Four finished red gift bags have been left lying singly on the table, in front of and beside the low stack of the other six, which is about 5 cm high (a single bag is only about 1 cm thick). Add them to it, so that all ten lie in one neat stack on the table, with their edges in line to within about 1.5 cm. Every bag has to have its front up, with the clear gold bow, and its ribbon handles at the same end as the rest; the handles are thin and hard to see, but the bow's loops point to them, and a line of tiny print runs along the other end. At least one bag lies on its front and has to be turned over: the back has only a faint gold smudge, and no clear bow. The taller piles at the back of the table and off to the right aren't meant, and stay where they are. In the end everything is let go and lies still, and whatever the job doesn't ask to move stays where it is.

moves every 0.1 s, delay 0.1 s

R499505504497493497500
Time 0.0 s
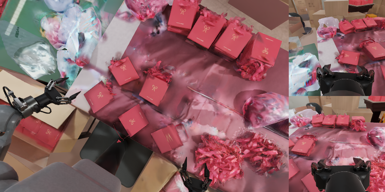C585 R560686198524559577595501470089e494618063 L420685284560558555567502426089e341643163

R498511507495486494500
R499514509494482493500
R499515509493482493500
R499514509493482493500
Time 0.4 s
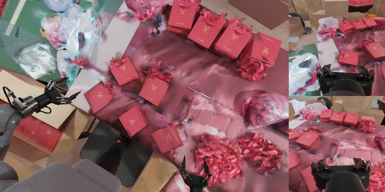C585 R560691201513563576599491491089e506617064 L420685284560558555567502426089e341643163

R498513510494482493500
R499514509494482493500
R499514509493482493500
R499514510493481493500
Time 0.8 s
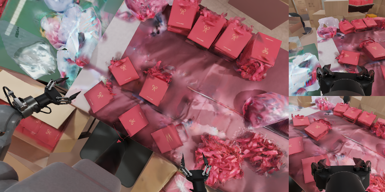C585 R559697204501569572597482516089e523614068 L420685284560558555567502426089e341643163

R498513511494481493500
R499514510494482493500
R498514510493482493500
R498514510493482493500
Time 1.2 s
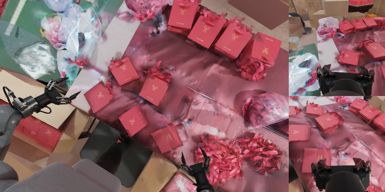C585 R558702207491576564588475542089e539610075 L420685284560558555567502426089e341643163

R498513511494481493500
R498514510494481493500
R498514510494482492500
R498514510493482493500
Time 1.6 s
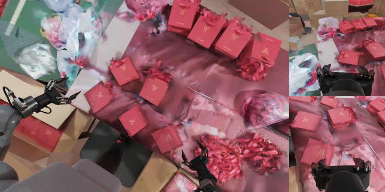C585 R558708211484582555571471564089e554606086 L420685284560558555567502426089e341643163

R497514509493482493500
R499513510494482493500
R497513509494482494500
R498515508493482493500
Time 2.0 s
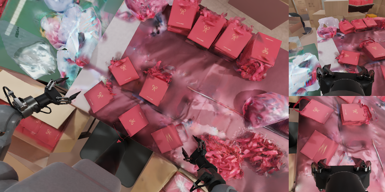C585 R557713214480588543551472581089e566602099 L420685284560558555567502426089e341643163

R498515507493482493500
R497515507493482493500
R498515507494483493500
R497516507494482493500
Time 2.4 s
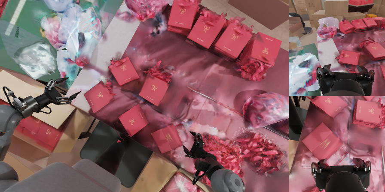C585 R557718217480593530527475593089e574597115 L420685284560558555567502426089e341643163

R497517505493482493500
R497516506492482493500
R497516506493481493500
R498516507493481493500
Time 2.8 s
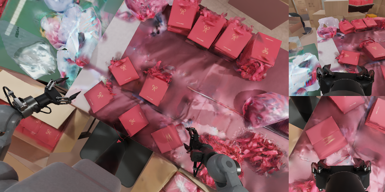C585 R556724220484597517501483598089e580594131 L420685284560558555567502426089e341643163

R498517505493482493500
R498510503496489496500
R497509502496490497500
R500511501495489496500
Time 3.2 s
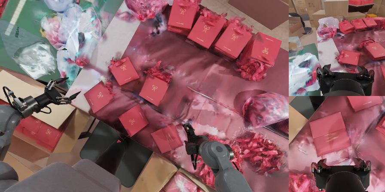C585 R556728221488599508483490598089e581593145 L420685284560558555567502426089e341643163

R499511503496489495500
R498507501497493497500
R498506500497494498500
R500506501497494498500
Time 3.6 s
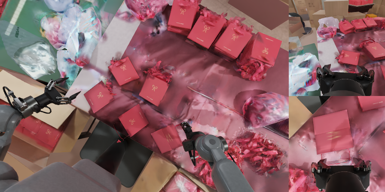C585 R556731222492600503471495596089e581592154 L420685284560558555567502426089e341643163

R499507502497493497500
R499508501497492497500
R499507501497492497500
R500505500498496498500
